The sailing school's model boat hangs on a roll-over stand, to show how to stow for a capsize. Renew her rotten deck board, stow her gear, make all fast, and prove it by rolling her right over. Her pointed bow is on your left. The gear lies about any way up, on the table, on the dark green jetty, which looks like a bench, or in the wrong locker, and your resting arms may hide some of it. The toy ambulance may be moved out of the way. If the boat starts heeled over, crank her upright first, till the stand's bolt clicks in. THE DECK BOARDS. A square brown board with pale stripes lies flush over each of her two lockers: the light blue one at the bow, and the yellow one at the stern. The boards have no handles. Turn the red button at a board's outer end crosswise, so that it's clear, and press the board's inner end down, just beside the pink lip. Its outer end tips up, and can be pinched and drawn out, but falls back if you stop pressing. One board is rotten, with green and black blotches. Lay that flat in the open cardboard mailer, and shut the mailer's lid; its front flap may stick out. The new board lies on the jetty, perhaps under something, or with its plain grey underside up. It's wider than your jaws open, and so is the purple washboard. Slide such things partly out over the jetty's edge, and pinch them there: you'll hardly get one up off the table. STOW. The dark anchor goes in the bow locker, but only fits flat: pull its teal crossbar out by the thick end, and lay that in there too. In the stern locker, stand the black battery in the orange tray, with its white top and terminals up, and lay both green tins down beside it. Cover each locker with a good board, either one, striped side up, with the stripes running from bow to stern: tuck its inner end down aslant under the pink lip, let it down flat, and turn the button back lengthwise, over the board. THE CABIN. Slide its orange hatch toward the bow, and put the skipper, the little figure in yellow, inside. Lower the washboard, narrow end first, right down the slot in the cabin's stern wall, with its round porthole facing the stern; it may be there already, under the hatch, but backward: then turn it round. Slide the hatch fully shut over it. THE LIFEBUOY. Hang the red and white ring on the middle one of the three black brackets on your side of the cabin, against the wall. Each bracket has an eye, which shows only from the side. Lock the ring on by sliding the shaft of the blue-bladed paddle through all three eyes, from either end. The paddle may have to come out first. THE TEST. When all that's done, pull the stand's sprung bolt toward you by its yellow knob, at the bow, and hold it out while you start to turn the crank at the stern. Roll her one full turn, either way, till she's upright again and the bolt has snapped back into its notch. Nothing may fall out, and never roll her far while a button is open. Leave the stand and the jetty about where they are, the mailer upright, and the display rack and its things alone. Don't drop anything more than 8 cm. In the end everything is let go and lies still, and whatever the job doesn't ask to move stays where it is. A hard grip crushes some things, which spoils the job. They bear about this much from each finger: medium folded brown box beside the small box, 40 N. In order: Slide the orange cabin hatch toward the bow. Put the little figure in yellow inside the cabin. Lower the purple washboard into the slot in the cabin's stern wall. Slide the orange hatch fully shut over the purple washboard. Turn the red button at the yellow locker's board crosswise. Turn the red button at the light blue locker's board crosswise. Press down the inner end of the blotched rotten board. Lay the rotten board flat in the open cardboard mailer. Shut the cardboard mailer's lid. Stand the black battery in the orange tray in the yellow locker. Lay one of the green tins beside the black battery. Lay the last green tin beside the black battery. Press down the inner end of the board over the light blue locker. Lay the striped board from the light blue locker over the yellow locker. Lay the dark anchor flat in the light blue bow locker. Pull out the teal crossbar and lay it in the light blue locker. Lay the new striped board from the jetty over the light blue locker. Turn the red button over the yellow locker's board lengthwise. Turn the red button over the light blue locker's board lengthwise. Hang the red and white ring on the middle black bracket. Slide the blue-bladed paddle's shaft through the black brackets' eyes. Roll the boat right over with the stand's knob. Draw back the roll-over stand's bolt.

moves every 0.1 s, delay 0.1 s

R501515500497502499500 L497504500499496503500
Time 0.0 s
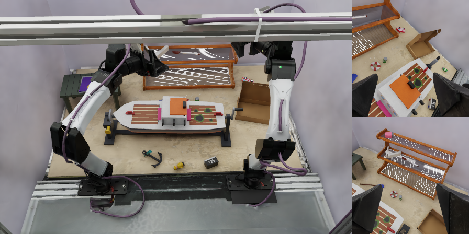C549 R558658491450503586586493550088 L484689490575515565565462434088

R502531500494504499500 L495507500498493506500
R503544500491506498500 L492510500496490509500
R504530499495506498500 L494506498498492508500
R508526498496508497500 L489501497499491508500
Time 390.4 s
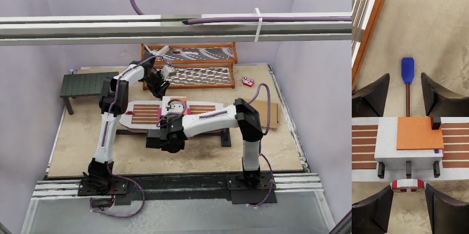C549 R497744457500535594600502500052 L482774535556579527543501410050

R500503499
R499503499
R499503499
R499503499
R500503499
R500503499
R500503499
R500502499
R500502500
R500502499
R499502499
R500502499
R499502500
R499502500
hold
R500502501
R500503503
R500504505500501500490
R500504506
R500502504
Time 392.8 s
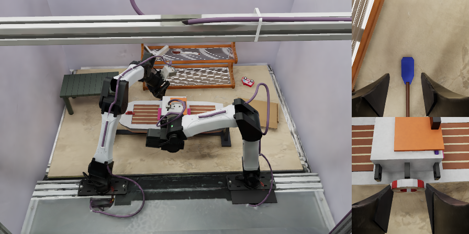C549 R497746459501535594600501498052 L482774534555579527543501410050

hold
R500499502
R500499504
R500498506
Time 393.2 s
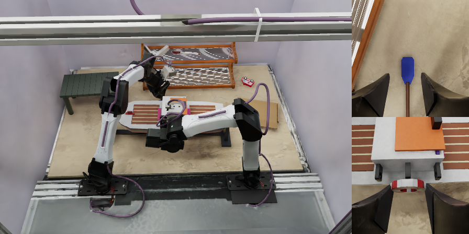C549 R497746459501535594600500499052 L482774534555579527543501410050

R500497506
R499496507
R499496507
R500496508
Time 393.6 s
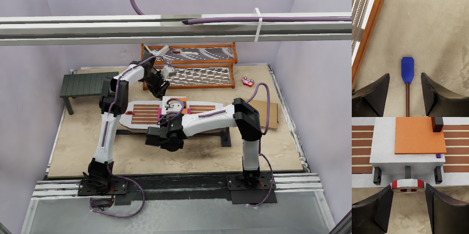C549 R497746460502535594600498499052 L482774534555579527543501410050

R499495510500501504490
R499495510500502505490
R499496510500502505490
R499496509500502506490
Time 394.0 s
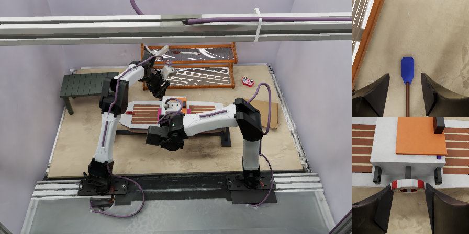C549 R497746461501535594600496501052 L482774534555579527543501410050

R499496509500503506490
R499496509500503506490
R499496508500503506490
R499496509500503506490
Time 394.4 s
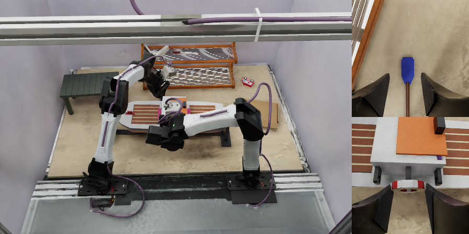C549 R497746461500535594600495502051 L482774534555579527543501410050

R499496508500503506490
R499496506500503506490
R499496503500503506490
R499495500500503506490
R499495498500503506490
R499495495500503505490
R499494493500502504490
R499494493
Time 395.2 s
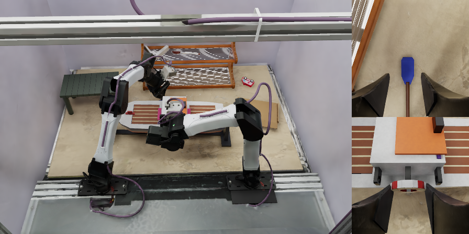C549 R497746461501535594600499499051 L482774534555579527543501410050

R499494494
R500494496
R498494497
R496493497
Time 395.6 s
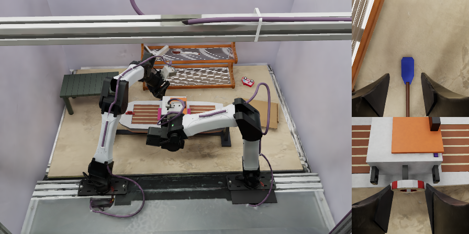C549 R498747460502536593600498498051 L482774534555579527543501410050

R496492497501500503490
R495493497501500503490
R496494497
R498497498
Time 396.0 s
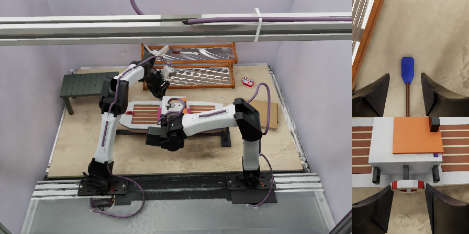C549 R497745460502536593600500498051 L482774534555579527543501410050

R500499500
hold
hold
R500498502
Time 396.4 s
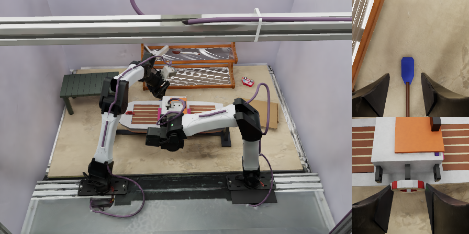C549 R497745459502536593600501498051 L482774534555579527543501410050

R500498504
R500498506
R500498508
R500498509
R501498510
R502498512
R504499512
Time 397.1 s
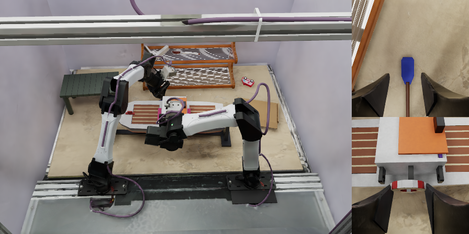C549 R496745460501535593600501499051 L482774534555579527543501410050

R505499510
R505499510
R505499510
R505498510501502503490
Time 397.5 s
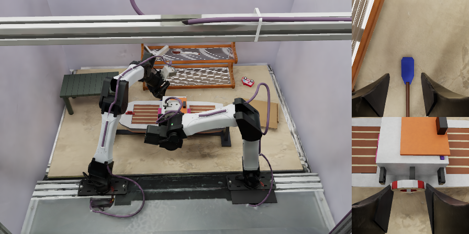C549 R496745460500536593600498501051 L482774534555579527543501410050

R505497508501502503490
R505497508501502503490
R504497508501502503490
R504497507
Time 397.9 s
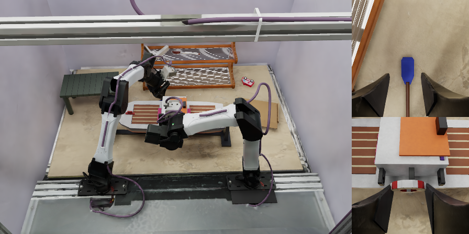C549 R496745461500536593600499501051 L482774534555579527543501410050

R504497507
R503497501
R501498496
R500498496
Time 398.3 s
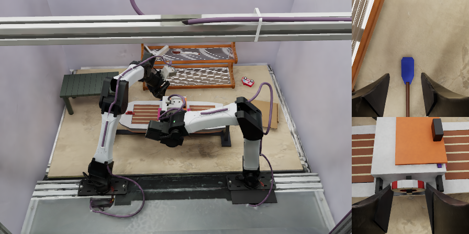C549 R497745464502535594600502497051 L482774534555579527543501410050

R500499496
R501500497
R501500498
R501500498
R501500498
hold
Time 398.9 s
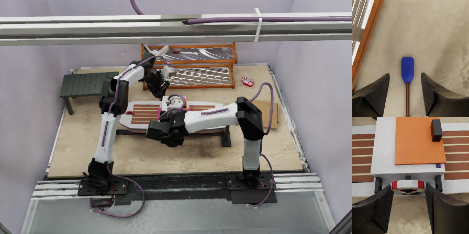C549 R497745464502535594600501498051 L482774534555579527543501410050

hold
hold
R501501503
R501502506
R501503509
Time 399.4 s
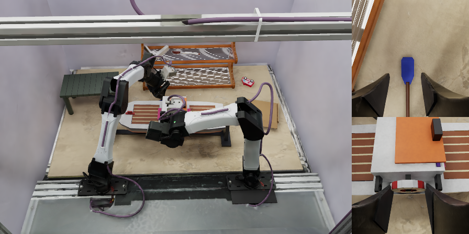C549 R497745463502535594600500498051 L482774534555579527543501410050

R499503510
R497502509
R497502508
R497501506499501502514
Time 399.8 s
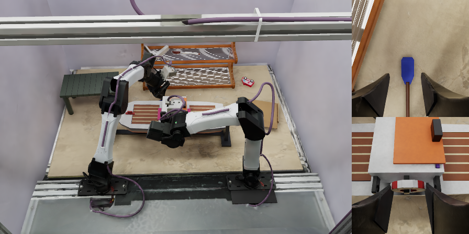C549 R498745464501534594600499499051 L482774534555579527543501410050

R497501505499501502510
R498501505499501502509
R498501505
R498501504
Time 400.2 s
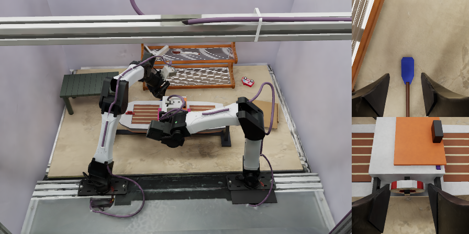C549 R498745465501534594600499499061 L482774534555579527543501410050

R498502503
R498502501
R498502500
R498503493
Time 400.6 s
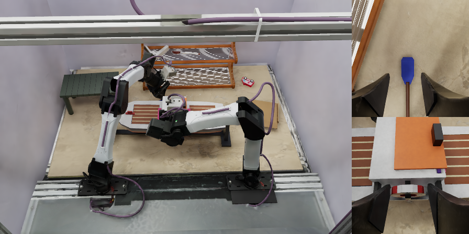C549 R497745466502534594600500498061 L482774534555579527543501410050

R499503486
R499503481
R499503477
R497501481
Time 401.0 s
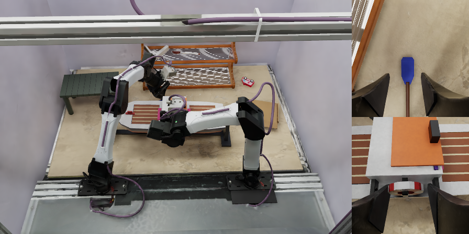C549 R498745464502535594600500498061 L482774534555579527543501410050

R497502488
R498503495500501499472
R497502497500500499472
R496502497500500499479
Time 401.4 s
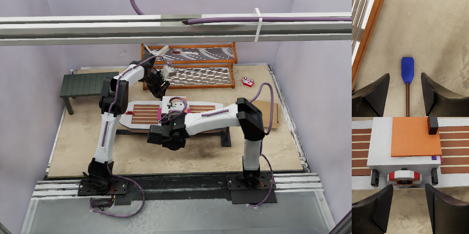C549 R498745461501535594600501498044 L482774534555579527543501410050

R495502497
R496502497
R497501497
R499500498
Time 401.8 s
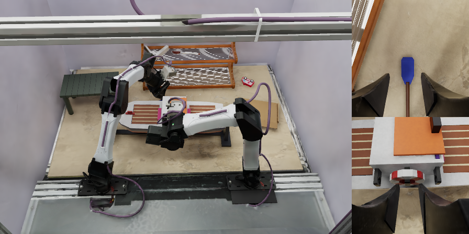C549 R497746461502536593600501498033 L482774534555579527543501410050

R500497501494500500500
R500496505487500501500
R500497508487500501500
R502500510489499500500
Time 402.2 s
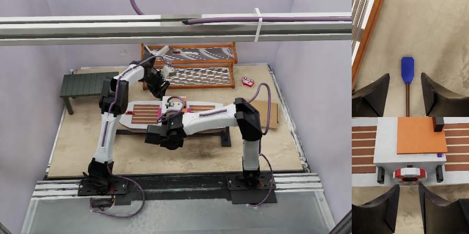C549 R496745460501539592600502498033 L482774534555579527543501410050

R504502511493499498500
R502500511495498499500
R501498511497498501500
R501497512498498502500
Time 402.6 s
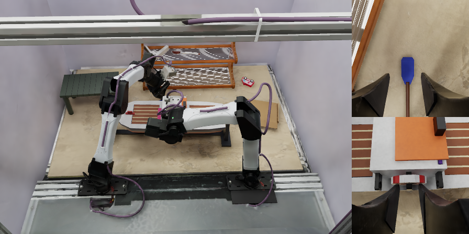C549 R497746463503544590600499498033 L482774534555579527543501410050

R501497510498499502500
R502498507498499502500
R503497508
R503497508499500503500
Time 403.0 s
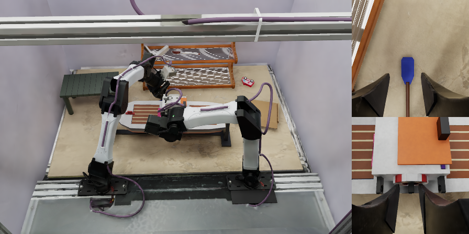C549 R496746464502546589600498499033 L482774534555579527543501410050

R503497501499500503500
R503497495500501504500
R504497492500501504500
R504497489500501503500
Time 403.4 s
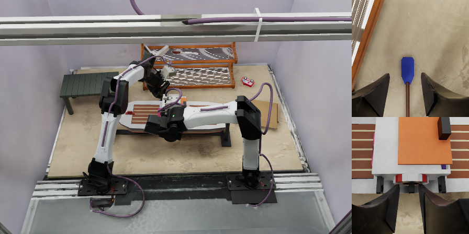C549 R496746464502546589600498499033 L482774534555579527543501410050

R504497489
R503496489
R503496491
R502495492
